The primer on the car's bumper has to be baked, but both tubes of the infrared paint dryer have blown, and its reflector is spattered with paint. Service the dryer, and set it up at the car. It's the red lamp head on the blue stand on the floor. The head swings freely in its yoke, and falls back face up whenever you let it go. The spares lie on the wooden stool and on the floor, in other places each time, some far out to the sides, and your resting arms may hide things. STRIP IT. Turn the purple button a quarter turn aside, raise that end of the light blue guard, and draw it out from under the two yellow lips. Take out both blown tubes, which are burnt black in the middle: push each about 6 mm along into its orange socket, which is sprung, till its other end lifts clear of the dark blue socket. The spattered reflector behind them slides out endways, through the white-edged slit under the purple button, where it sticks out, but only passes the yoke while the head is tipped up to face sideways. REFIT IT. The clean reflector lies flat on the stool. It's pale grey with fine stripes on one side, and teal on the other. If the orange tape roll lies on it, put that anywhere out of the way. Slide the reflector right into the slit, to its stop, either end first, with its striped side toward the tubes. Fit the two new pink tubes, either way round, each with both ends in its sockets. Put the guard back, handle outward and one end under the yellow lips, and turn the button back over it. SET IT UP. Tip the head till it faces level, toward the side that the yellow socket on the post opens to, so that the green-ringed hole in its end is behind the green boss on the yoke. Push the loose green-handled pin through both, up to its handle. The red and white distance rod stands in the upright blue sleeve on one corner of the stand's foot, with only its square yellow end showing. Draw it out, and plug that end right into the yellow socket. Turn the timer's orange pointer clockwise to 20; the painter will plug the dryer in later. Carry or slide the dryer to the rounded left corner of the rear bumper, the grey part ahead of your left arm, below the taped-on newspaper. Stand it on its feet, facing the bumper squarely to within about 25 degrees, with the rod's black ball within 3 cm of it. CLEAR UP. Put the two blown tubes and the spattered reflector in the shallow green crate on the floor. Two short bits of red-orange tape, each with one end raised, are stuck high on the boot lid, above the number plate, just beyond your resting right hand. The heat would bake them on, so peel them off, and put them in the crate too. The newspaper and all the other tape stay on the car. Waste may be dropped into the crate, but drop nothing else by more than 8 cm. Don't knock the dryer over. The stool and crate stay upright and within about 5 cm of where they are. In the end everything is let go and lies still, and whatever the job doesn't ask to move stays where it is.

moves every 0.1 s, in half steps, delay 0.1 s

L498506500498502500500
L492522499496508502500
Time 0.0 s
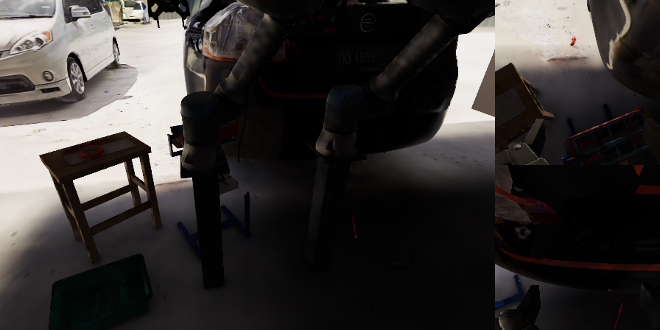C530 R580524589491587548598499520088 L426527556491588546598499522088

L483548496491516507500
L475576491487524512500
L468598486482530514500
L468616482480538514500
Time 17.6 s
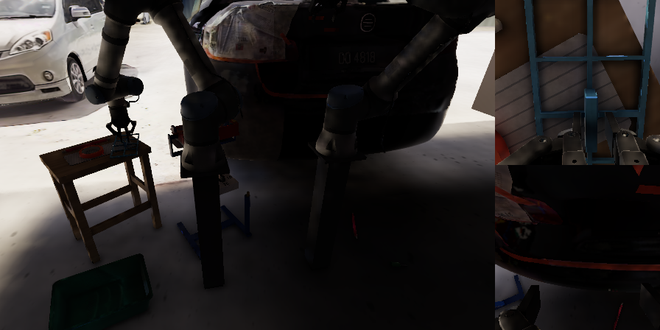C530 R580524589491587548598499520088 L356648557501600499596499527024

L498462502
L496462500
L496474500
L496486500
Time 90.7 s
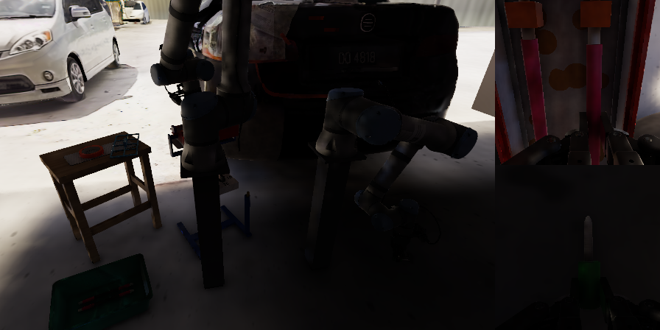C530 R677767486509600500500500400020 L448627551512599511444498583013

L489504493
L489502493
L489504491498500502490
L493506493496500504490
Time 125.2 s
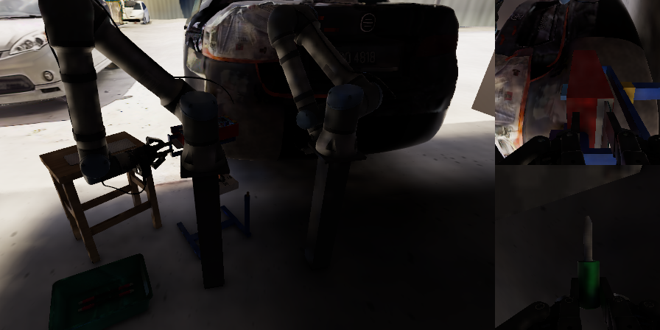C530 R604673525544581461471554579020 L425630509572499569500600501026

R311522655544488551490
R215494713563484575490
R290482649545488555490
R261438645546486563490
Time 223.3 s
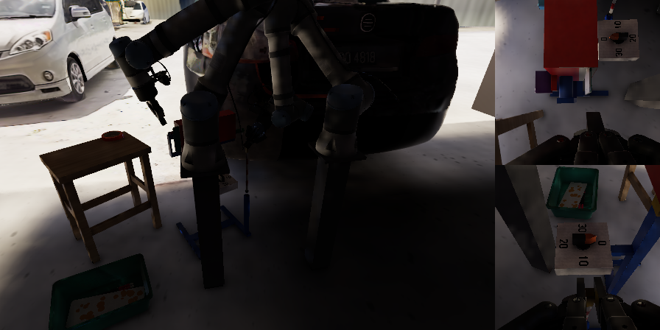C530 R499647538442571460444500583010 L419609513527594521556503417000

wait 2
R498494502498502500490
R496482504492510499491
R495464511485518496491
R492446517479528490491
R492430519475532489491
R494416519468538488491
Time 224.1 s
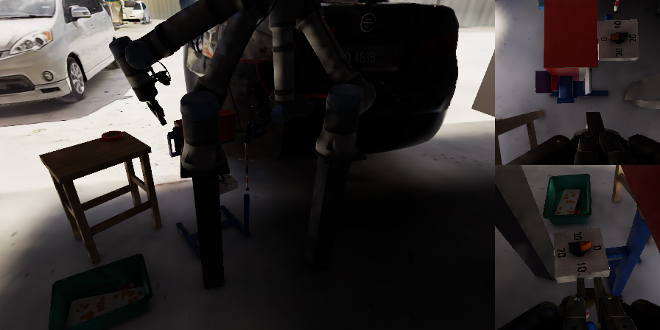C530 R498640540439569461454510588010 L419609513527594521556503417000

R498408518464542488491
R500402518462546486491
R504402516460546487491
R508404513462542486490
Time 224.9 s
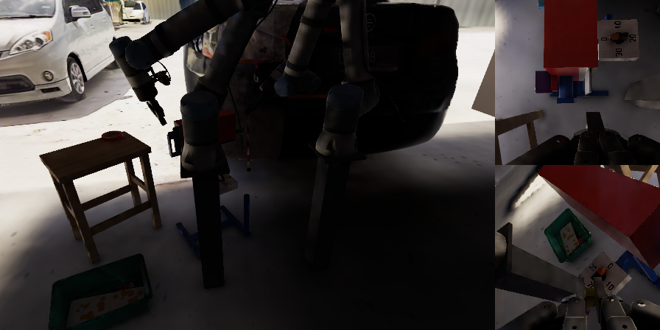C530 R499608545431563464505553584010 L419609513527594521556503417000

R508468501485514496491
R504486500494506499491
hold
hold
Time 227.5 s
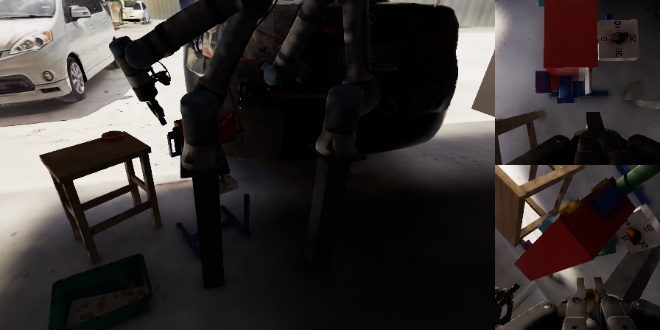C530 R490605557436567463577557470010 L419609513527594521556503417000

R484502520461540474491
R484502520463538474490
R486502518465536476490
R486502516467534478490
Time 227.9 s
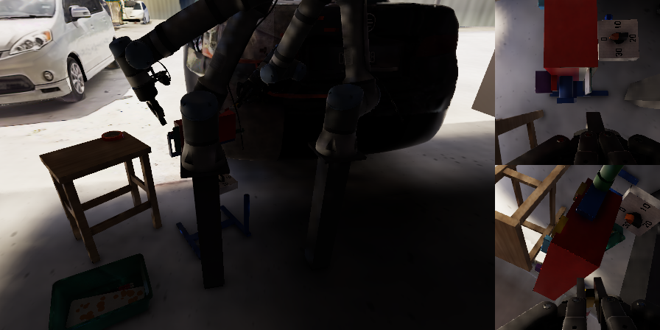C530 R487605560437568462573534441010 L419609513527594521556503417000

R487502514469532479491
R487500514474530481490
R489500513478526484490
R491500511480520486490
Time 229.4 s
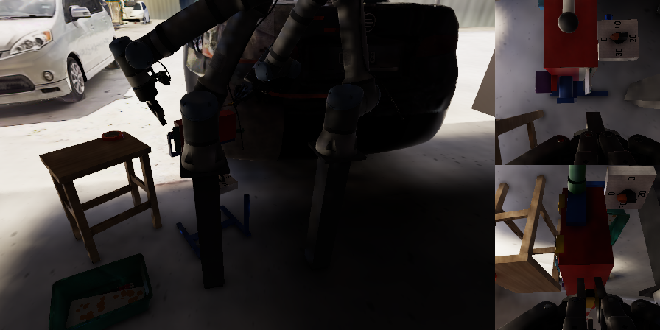C530 R484607564439569462556504417010 L419609513527594521556503417000

R500520500
R500522500
R500520500
R500522500
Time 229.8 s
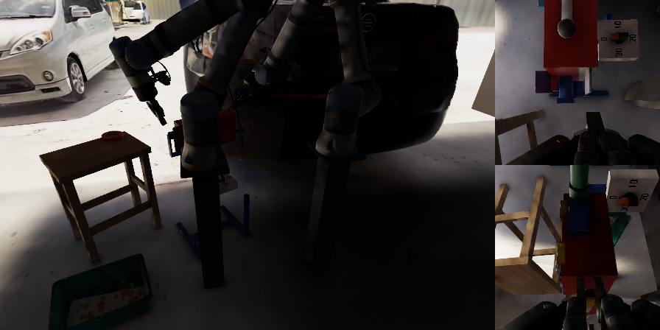C530 R484609564439569462556504417010 L419609513527594521556503417000

R500520498
R500514498
R502506498500500500517
R502502498500500500517
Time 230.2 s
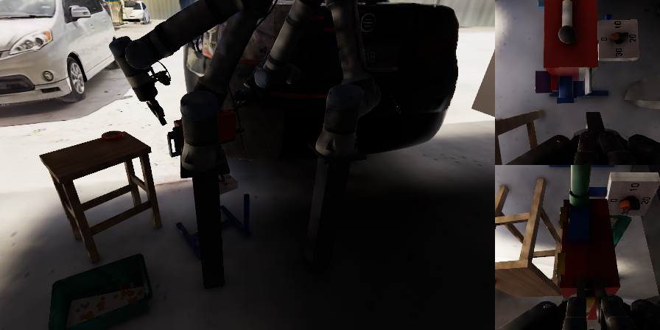C530 R484612564439569462556504417010 L419609513527594521556503417000

R502502498500500500517
R500502498500500500507
hold
hold
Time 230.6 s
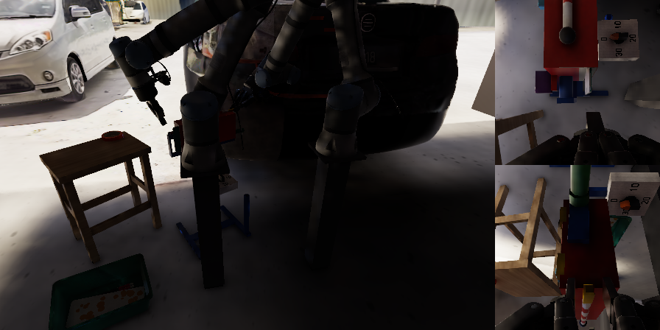C530 R484612564439569462556504417027 L419609513527594521556503417000

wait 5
R500488500
R500476500
R500466502
R498462502
R498468502
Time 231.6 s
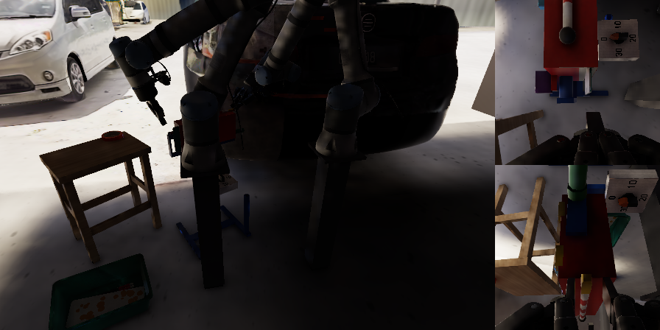C530 R484609564439569461556503417027 L419609513527594521556503417000

R500480502
R498492502
R498496502
R498496502
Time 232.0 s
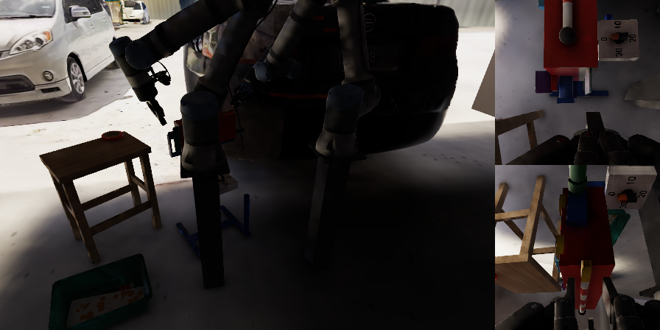C530 R484606564439569462556504417027 L419609513527594521556503417000

R498496502
R500496502
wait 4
R513502507498504498500
R553506520489512493500
R609512534479526488500
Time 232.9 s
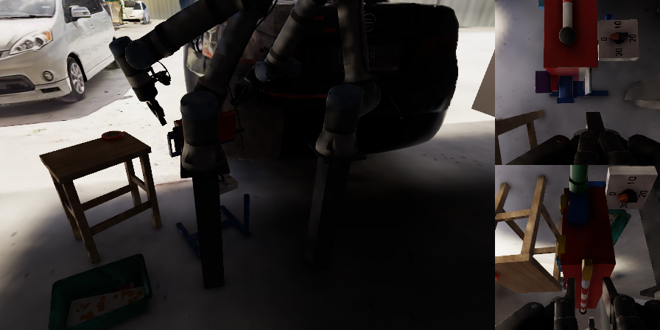C530 R485606565439569462555503417027 L419609513527594521556503417000

R664514539468540486500
R697514529460550485500
R715512513452556485500
R712508489448560490500
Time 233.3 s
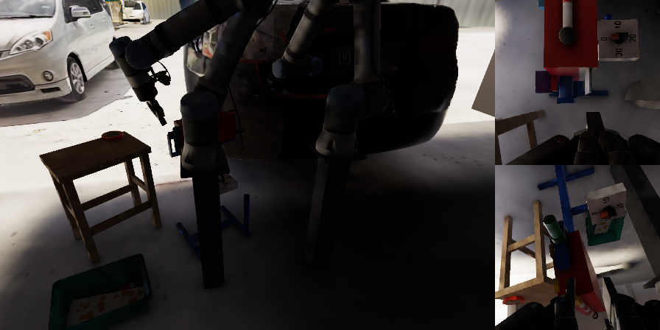C530 R519608571435566464528477407027 L419609513527594521556503417000

R698504469449562494500
R670500452454560499500
R637496446458552501500
R597496450468540504500
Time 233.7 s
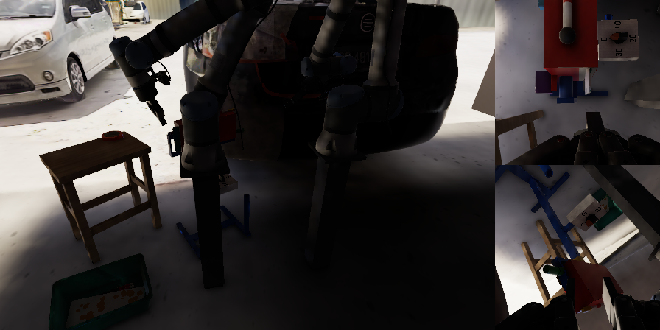C530 R551609564423558472494449414027 L419609513527594521556503417000

R557496467478526503500
R524500483490512503500
R507500495
hold
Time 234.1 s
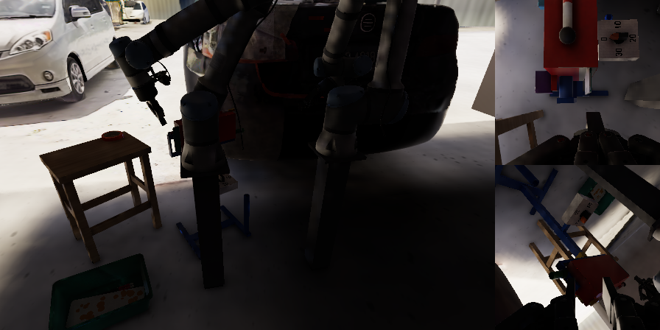C530 R559608560420554475485441420027 L419609513527594521556503417000

hold
hold
R506502501500502498500
R527504507500510498500
R556506512498522496500
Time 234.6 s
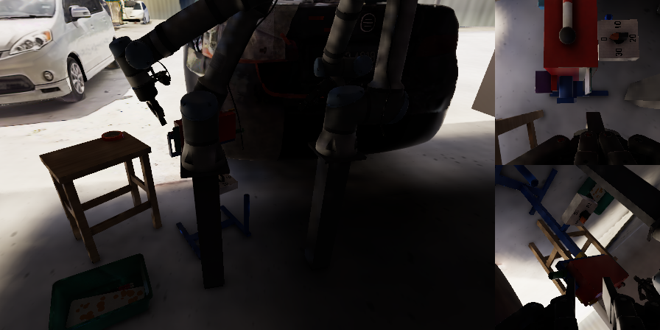C530 R559608560420554476484441421027 L419609513527594521556503417000

R588510514496534496500
R612512511494544497500
R631514505492550497500
R642516491492556497500
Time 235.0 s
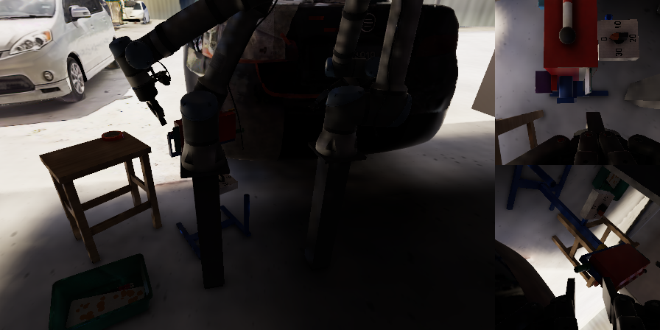C530 R578610563417556495464440429027 L419609513527594521556503417000

R648516477490558497500
R647516463490560497500
R637516450490558499500
R624514443492554499500
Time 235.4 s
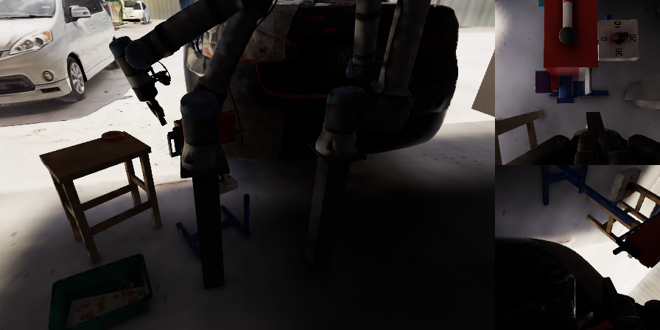C530 R605613558421558522440437451027 L419609513527594521556503417000

R606512439492550501500
R584510442492542501500
R561508453494532503500
R536506468496518502500
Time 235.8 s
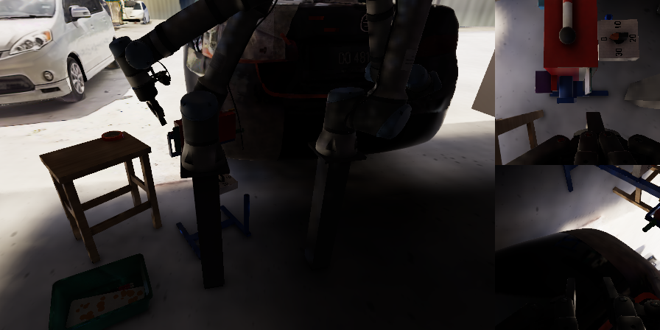C530 R622614547430559540430435471027 L419609513527594521556503417000

R514504484498508500500
R504502496
hold
hold
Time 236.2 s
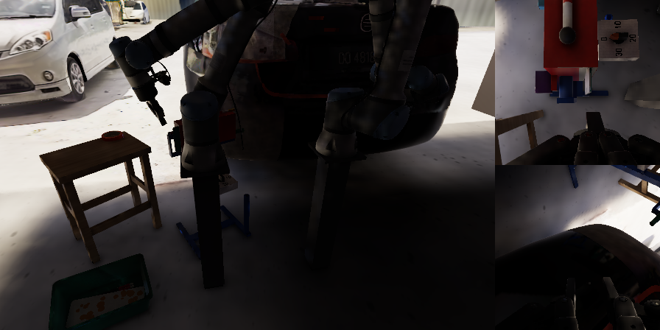C530 R624615546431559542429435474027 L419609513527594521556503417000

hold
L509494509500502502500
L534482530496504502500
L569468554493506505500
L594462565491506507500
L595462555493506509500
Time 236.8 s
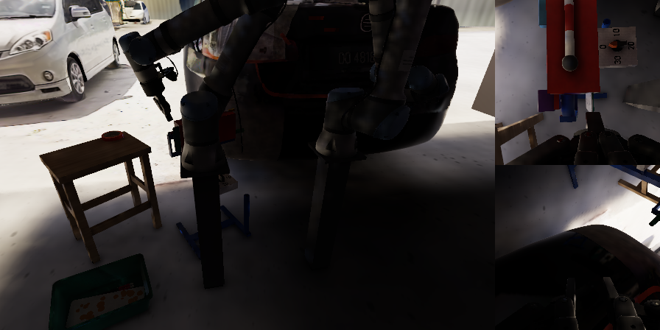C530 R623615545431559542429435474027 L429605520525595517554501416000

L571472536497504506500
L536486516
L509496505
hold
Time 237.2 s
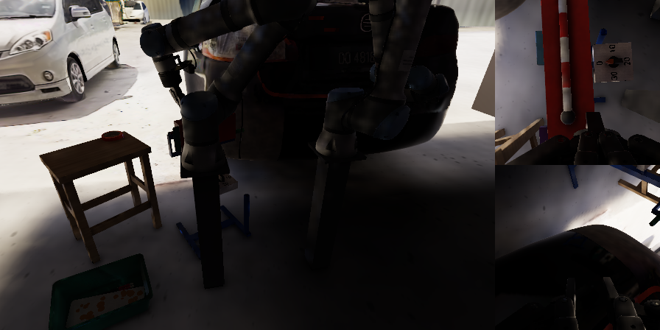C530 R624615545431559542429435474027 L438602524523596515552501415000

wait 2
L512502521504498498500
L549508571515496488500
L603514623525494477500
L652514645530496464500
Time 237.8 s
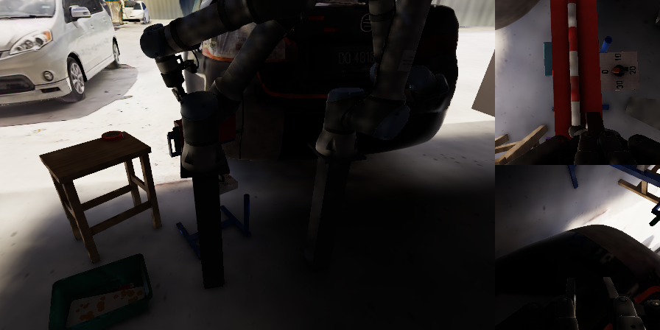C530 R624615545431559542429435474027 L442602532526594521554504416000

L666506626524496461500
L630500581514498468500
L566500534506500483500
L519500508
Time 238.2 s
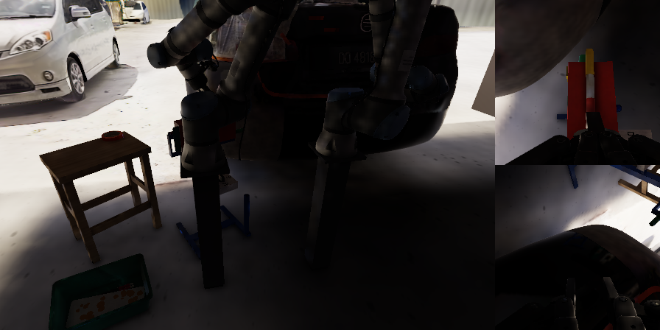C530 R624615545431559542429435474027 L467603552544583533556504417000

hold
hold
hold
hold
L504508504500500500524
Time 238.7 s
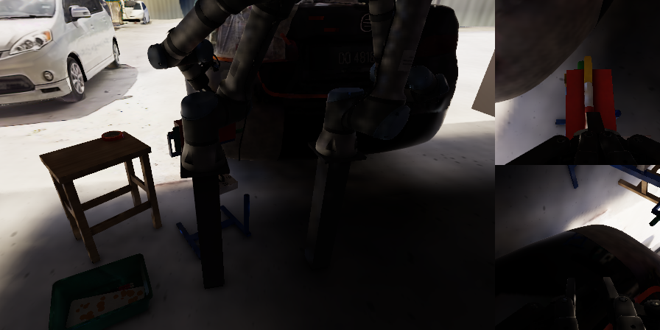C530 R624615545431559542429435474027 L469603552545583534556503417000

L507514509500500500524
L511520511500500500523
L511520511500500500511
L513522509
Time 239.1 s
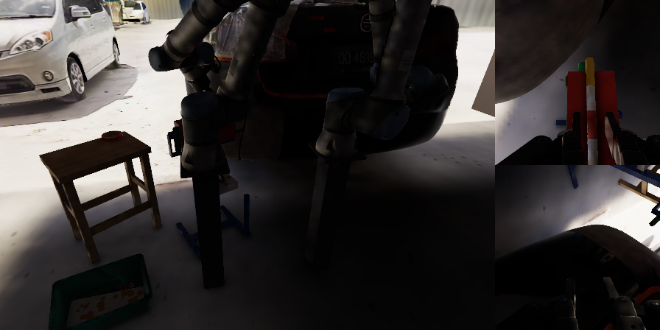C530 R624615545431559542429435474027 L470605554545583534556504417024

L513522509
L511516505
L509514505
L507514505
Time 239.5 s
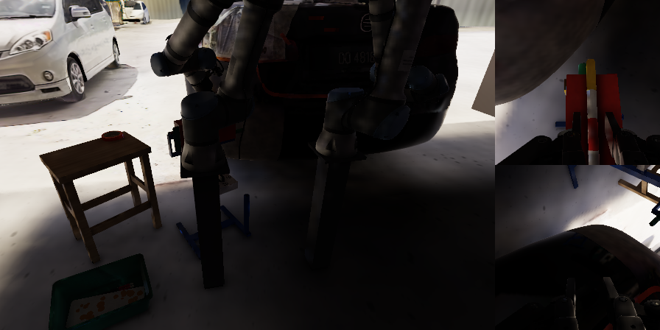C530 R624615545431559542429435474027 L472609555545583534556504417024

L509516505
L506512503
L504506502498500500476
L502502500500500500476
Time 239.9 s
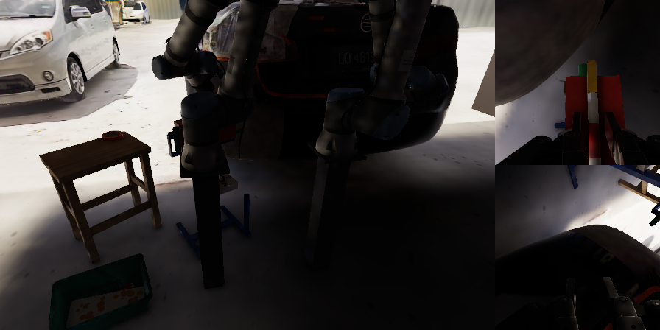C530 R624615545431559542429435474027 L473611556545583534556504417024

L500502498500500500476
L500502498500500500490
L500502500500500500491
L500500500500500500491
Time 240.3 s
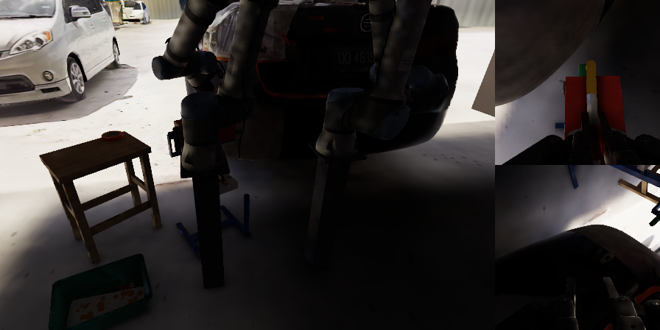C530 R624615545431559542429435474027 L473611556545583534556504417010

L500500498
hold
hold
hold
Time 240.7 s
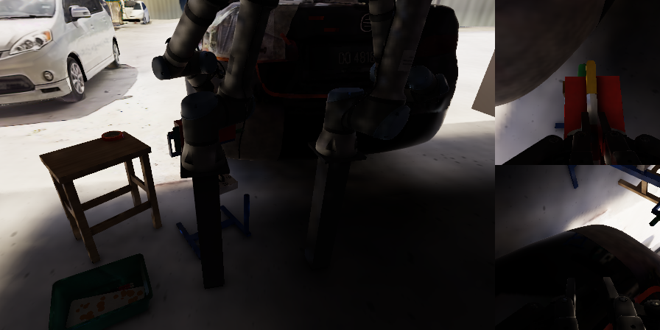C530 R624615545431559542429435474027 L473611556545583534556504417010

L500490500
L500478500
L500466500
L500464500
L498474502
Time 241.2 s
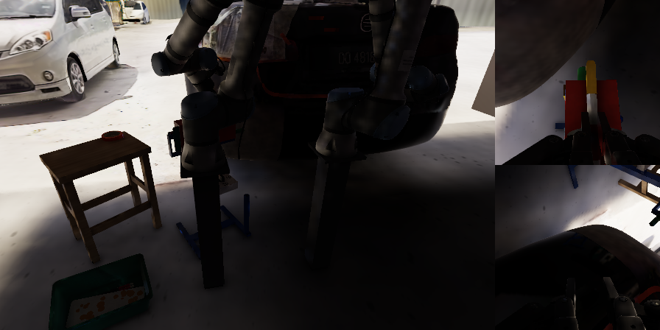C530 R624615545431559542429435474027 L473607556545583534556503417010

L498488502
hold
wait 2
L495498507500504502491
L482496522507518507491
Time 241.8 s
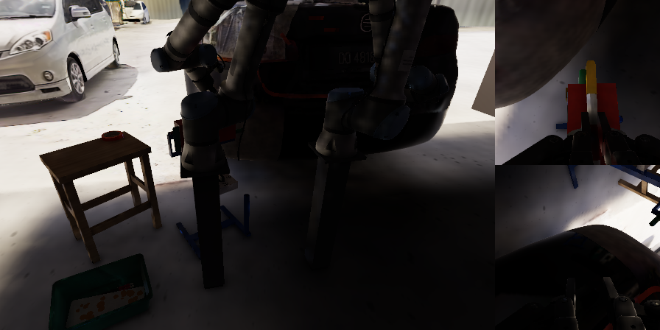C530 R624615545431559542429435474027 L473605556545583534556504417010

L465494544516534514491
L453498562522546520491
L448502571525550521491
L455508566522546518491
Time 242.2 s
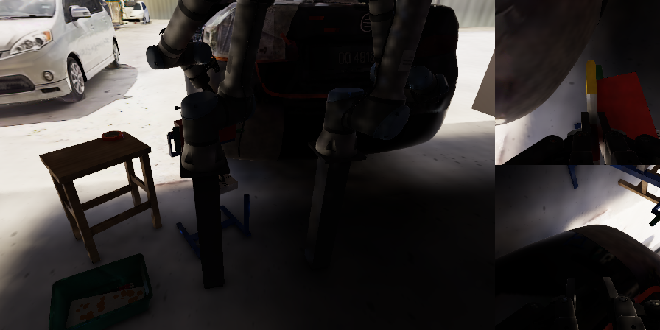C530 R624615545431559542429435474027 L466605566544584532533518407010

L469506546516532512491
L486504522507514505491
L497500506
hold
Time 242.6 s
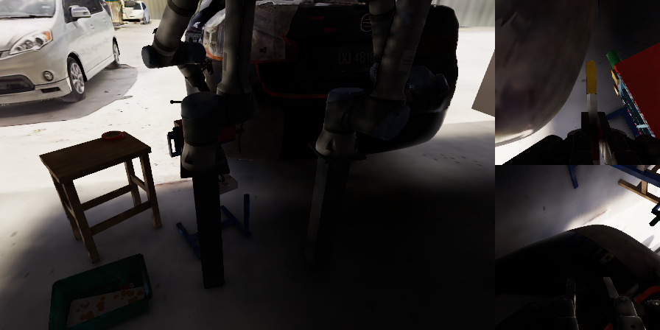C530 R624615545431559542429435474027 L462605572544584532519526405010

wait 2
L496502500498504502491
L488514503496512504491
L476530505491524507491
L466550504487536510491
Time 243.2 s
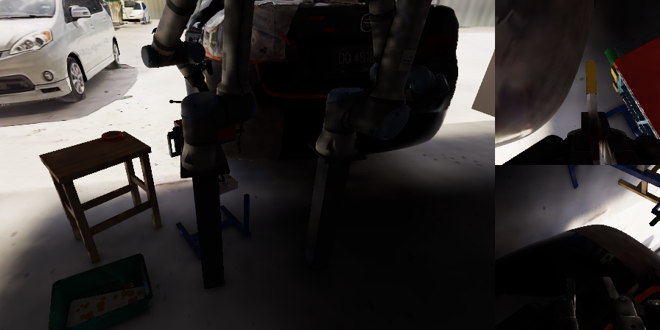C530 R624615545431559542429435474027 L460608572544586527512524404010

L456564503483548510491
L452580504481558510491
L448590504479566509491
L448600500478572505491
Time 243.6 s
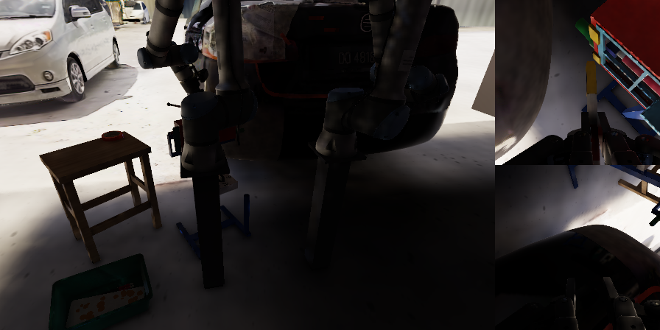C530 R623615545431559542429435474027 L452621573543590502478513403010

L447606496478576501491
L451608494479574494491
L457604493479570492491
L463596490481564490491
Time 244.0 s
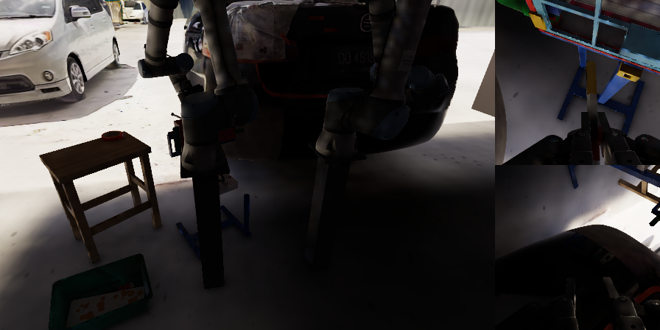C530 R623615545431559542429435474027 L443637572539588474441503419010

L471582491483556490491
L477564491487542489491
L487540495491524493491
L494518497496510496491
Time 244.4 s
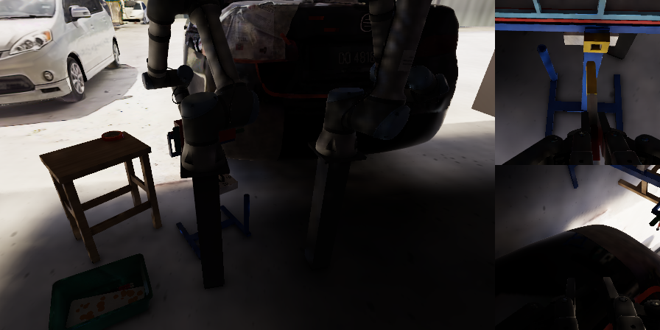C530 R623615545431559542429435474027 L438652570532582453418500443010

L500504500
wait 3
L504500496
L505500489
L509500487
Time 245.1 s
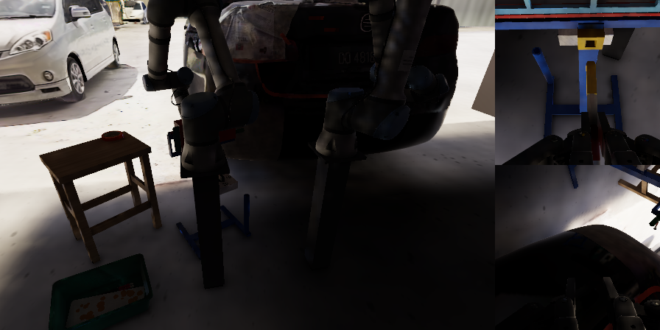C530 R623615545431559542429435474027 L438653570532582452417500444010

L507498487
L507496489
L507496487
L503498494
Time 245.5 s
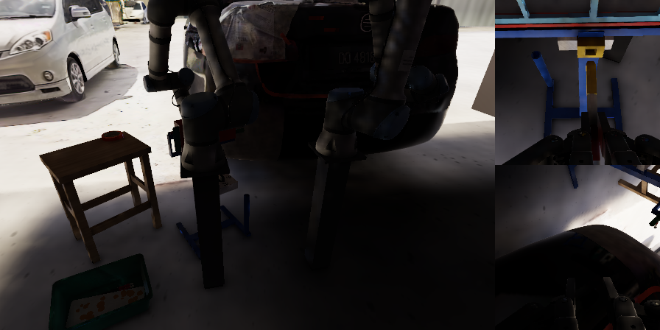C530 R623615545431559542429435474027 L440653567532581452417500444010

L502498496
L502498498
L503498494
L505498491
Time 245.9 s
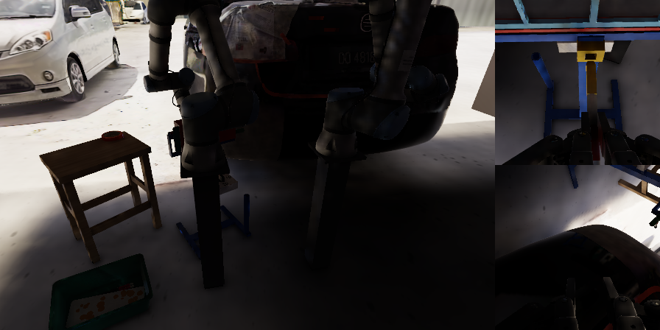C530 R623615545431559542429435474027 L440653566532581452417500444010

L505498491
L505498491
L505498493
L505498491
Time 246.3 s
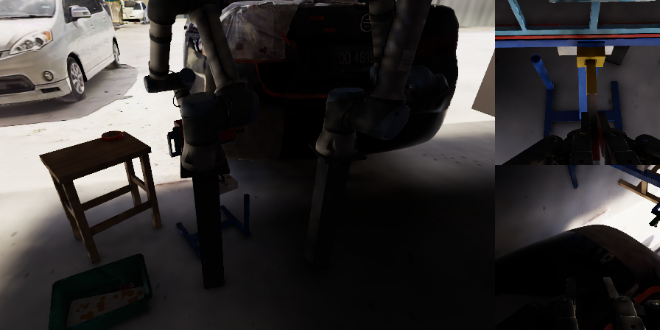C530 R623615545431559542429435474027 L441653565532581452417500444010

L505498493
L507498489
L509498489
L507498491
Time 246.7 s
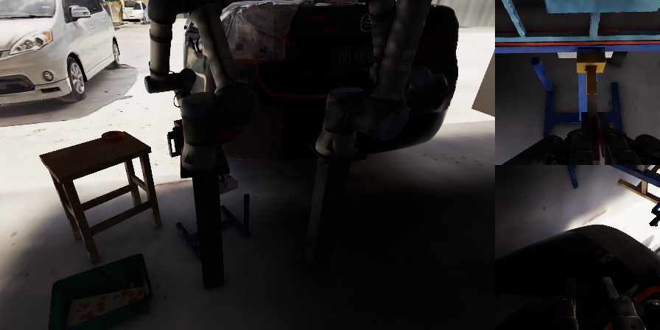C530 R623615545431559542429435474027 L442653563532581452417500444010

L507498491
L507498491
L507498489
L507498491
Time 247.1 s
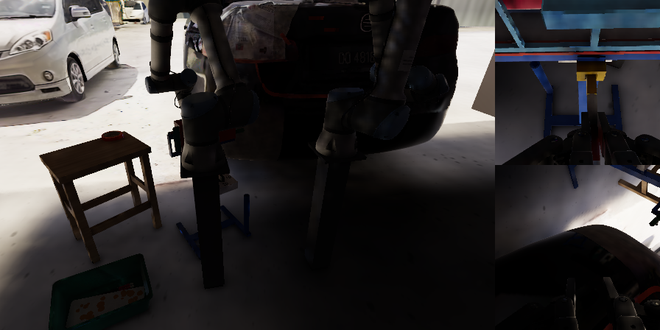C530 R623615545431559542429435474027 L443653561532581452417500444010

L507498491
L507498491
L505498493
L504498496
